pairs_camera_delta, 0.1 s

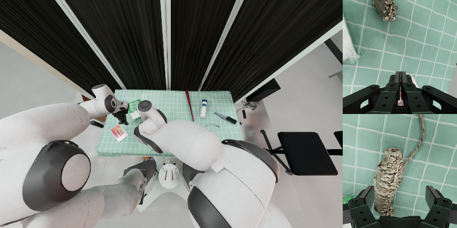R -161 75 783, -10 35 93, 18 93 -33, 67. L -356 71 777, 13 68 72, 19 70 -69, 1. Camera 860, 1 -35 -94

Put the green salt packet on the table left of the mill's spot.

R: position x=-18 y=-46 z=+23 rotation rx=-0.4 ry=+0.7 rz=-3.9 grip=+1 | L: position x=-22 y=-45 z=+29 rotation rx=-0.9 ry=-0.8 rz=-5.1 grip=-1
